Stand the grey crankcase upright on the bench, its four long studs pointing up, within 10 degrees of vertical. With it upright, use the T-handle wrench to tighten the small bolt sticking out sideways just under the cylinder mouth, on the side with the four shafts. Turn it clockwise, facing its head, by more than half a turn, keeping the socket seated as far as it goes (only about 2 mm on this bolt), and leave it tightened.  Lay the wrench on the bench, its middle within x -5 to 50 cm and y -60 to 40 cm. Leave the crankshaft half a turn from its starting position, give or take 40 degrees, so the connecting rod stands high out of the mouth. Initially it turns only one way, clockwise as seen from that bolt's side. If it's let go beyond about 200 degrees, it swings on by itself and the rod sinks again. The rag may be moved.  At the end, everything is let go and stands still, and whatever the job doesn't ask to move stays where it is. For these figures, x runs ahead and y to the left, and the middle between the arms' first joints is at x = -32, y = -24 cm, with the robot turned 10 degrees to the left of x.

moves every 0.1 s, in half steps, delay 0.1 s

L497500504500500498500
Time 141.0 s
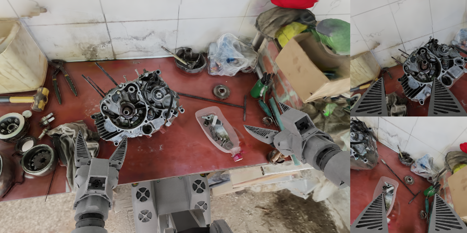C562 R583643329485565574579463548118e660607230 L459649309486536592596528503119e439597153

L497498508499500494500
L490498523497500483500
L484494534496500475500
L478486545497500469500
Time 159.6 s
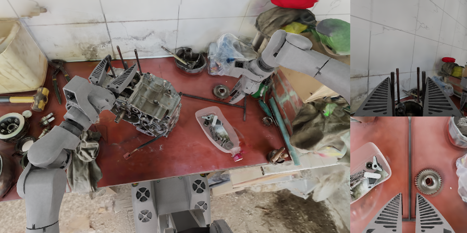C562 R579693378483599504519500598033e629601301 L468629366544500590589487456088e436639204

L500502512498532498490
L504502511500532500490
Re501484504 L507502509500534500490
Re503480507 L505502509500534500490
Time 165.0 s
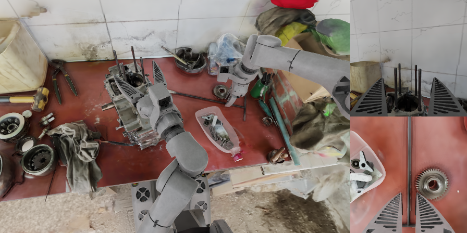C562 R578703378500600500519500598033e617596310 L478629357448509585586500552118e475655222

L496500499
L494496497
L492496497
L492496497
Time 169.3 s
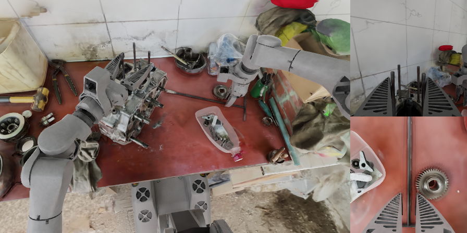C562 R578703378500600500519500598033e617596310 L480630367547513587588501452088e434638209

L501498482503530496490
L495498483503516494490
L490498484505506495490
L491498490503500496533
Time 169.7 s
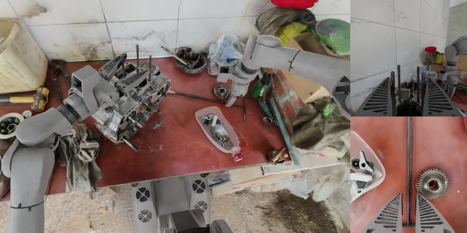C562 R578703378500600500519500598033e617596310 L480629363559509580581500441087e429635211

L495500495500500498534
L498500498500500500530
L505500497500502500507
L505500497
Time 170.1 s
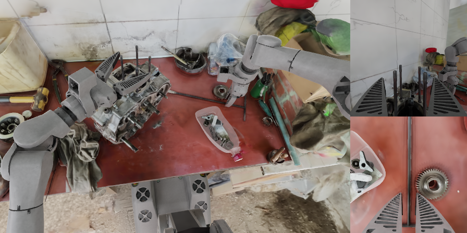C562 R578703378500600500519500598033e617596310 L478630363558509581581500441118e430635210

L505498497
L504498499
L504498499
hold
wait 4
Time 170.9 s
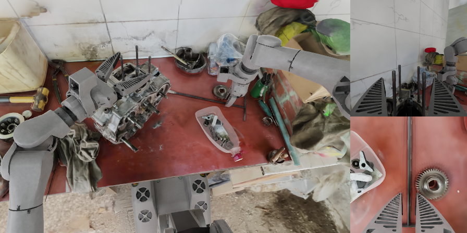C562 R578703378500600500519500598033e617596309 L479630363559509580581500441119e430635210

hold
R504504501500500500489
R508508499500500500489
R511510498500502500495
R513512496
R509510495
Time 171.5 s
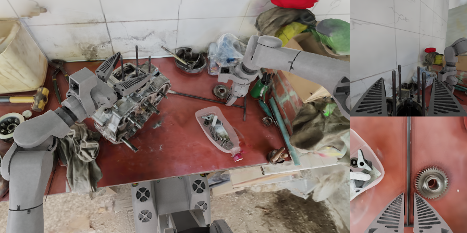C562 R579704378500600501519499598021e617596309 L479629363559509580581500441119e430635210

R505508497
R503506496
R502506498
R502506498
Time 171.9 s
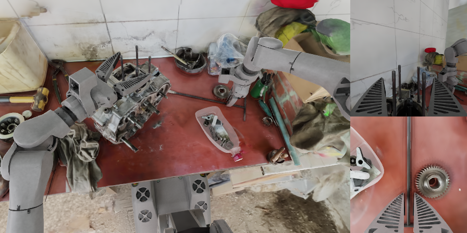C562 R580705378500600501519499598021e618597309 L479629363559509580581500441119e430635210

R500506498
R500506498
R500506498
R500506498
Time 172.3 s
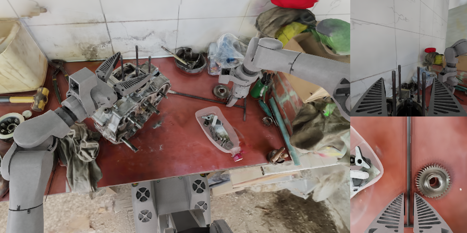C562 R580705377500600500519500598021e618597309 L479629363559509580581500441119e430635210

R498506498
R498504500
hold
hold
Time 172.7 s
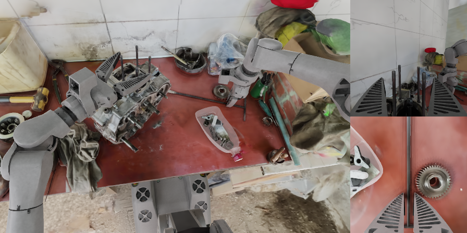C562 R580706378500600501519499598021e618597309 L479629363559509580581500441119e430635210

hold
hold
hold
R500502498
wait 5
R500502498500500500479 L495500495
R500502498500500500479 L491500490
R500500500500500500493 L485500481
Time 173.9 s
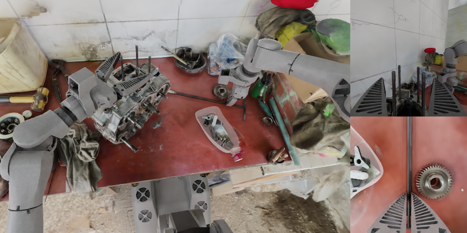C562 R580706377500600500519500598007e618597309 L478629362559509580580501441119e430635209

R500500500500500498493 L484498473498498498500
R498492500501500504493 L487498465499498496496
R496484499503500509493 L490504462497496495500
R492462499507502519493 L495504457495494493490
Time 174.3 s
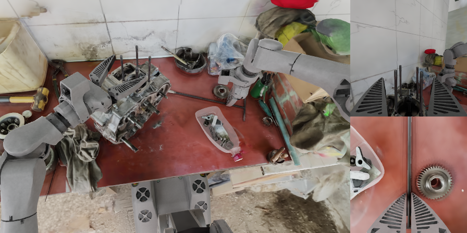C562 R579705377497600501519500598007e622597307 L475627356558507581581499442115e431634203

R486444500512504528493 L500504453494494489493
R490434500515506531493 L514504452490492484485
R492436497517508531493 L526504454489488482488
R491440492519508530493 L537504458489486480482
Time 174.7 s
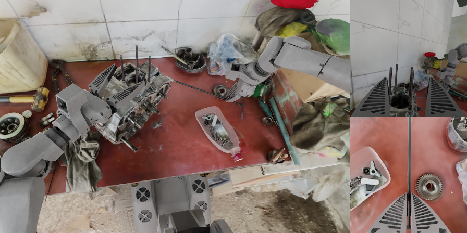C562 R574693377476596511523495597007e635594298 L478626348554505584584489446094e437636193

R493440491520508528493 L543504462489486478489
R493440491520510528493 L550502470489486478484
R493442495522512526493 L552502478489486480490
R493444493523514522493 L554500491489488480487
